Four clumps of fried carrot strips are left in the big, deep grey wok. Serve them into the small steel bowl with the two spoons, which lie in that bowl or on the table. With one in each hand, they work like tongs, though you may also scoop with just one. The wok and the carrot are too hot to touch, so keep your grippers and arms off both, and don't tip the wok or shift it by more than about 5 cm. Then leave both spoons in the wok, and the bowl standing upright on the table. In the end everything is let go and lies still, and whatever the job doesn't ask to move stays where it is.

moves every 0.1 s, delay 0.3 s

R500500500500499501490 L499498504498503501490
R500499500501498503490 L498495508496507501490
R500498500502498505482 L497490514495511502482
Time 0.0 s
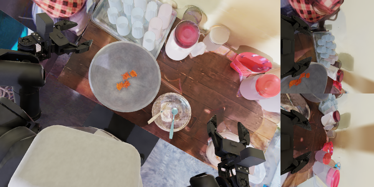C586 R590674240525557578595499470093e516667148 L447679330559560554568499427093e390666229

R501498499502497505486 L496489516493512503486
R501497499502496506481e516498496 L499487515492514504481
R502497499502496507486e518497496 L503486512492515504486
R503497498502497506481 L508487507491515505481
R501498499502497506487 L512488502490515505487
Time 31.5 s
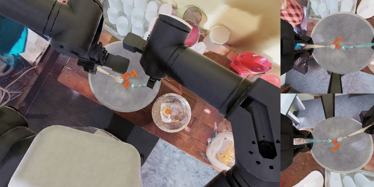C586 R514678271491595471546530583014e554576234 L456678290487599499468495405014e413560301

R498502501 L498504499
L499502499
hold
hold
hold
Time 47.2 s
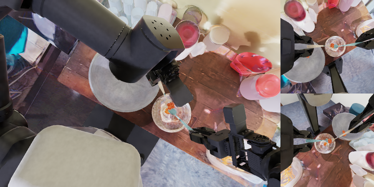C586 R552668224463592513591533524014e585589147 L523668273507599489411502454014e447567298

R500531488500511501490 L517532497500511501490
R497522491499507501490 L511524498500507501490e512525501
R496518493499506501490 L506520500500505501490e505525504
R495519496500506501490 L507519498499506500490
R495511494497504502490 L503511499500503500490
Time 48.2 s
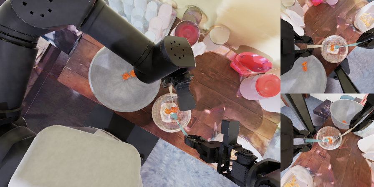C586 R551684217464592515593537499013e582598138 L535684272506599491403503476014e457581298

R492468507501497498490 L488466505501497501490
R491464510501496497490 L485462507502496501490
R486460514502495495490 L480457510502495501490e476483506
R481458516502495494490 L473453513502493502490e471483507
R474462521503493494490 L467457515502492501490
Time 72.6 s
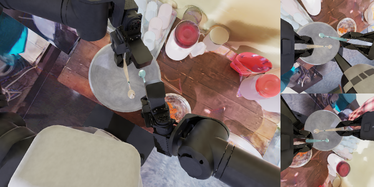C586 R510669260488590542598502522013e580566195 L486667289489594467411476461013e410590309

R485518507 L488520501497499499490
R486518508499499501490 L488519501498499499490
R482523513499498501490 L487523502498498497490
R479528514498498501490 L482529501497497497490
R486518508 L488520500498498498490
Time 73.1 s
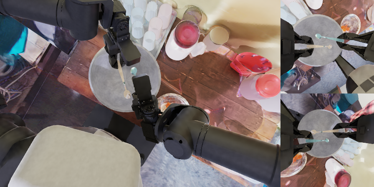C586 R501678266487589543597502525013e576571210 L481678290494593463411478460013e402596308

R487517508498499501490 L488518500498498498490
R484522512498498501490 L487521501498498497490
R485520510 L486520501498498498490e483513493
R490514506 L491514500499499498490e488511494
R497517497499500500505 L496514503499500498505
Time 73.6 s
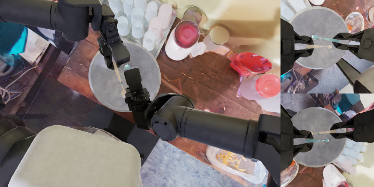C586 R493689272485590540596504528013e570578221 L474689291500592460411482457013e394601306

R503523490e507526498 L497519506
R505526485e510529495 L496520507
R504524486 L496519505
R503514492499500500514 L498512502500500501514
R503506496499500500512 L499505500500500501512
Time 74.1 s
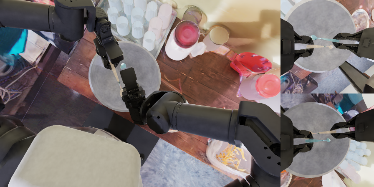C586 R492698271484591539596504529014e569586225 L471697294503591459411483457014e391605304

R501501499500501500509 L501501500500500500509
R502501499
R500501498
R500501498
R500501498
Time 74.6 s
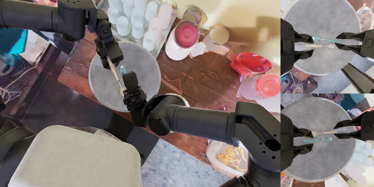C586 R492701270484591539596504529024e570590225 L470699295502591459412482457024e392606305

R501501499500500500507 L500500499500500500506
R501501500500500500507 L500500499500500500506
R500500500500500500505 L500500499500500500505
hold
hold
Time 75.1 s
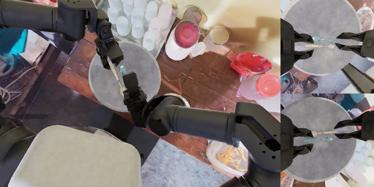C586 R492701269484591539596504529029e570590224 L470700294502591459412482457028e392606305

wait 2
R500492499 L500492502
R501485498 L500485503
R501467499 L500468505
R502454499 L500454504
R501444502501499500516e508466481 L503446505501500499516
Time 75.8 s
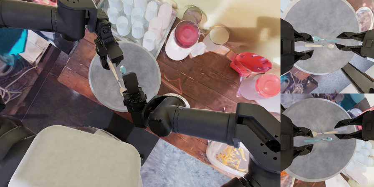C586 R492699268484591539596505528030e571587223 L470697295502591459412482457030e391604304

R501443503501500500516e506466479 L502444503501500499515e490490496
R499441505502500500532 L502443503501500499532e491491496
R500441504502499500525 L503443502501500498524
R500463505502499500517 L503465502501500498517
R500486505502500500506 L502487502501500499506
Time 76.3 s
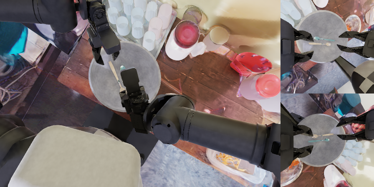C586 R493674267484592537596505528049e573574216 L470672295501591458412481457048e387599303

hold
hold
hold
hold
hold
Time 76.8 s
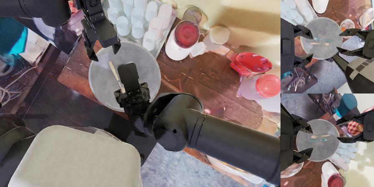C586 R493665268484591539596505529065e573567211 L470663296502591459412483456065e386596303

hold
hold
hold
hold
hold
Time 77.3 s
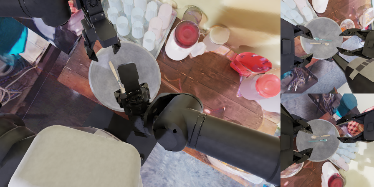C586 R493665268484591538596505529065e573567211 L470663296502591459412482457065e386596303

hold
hold
hold
hold
hold
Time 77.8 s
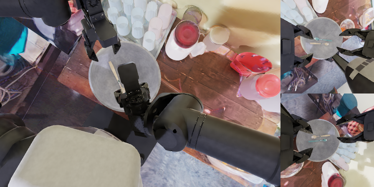C586 R493665268484591538596505529065e573567211 L470663296502591459412482457065e386596303

done
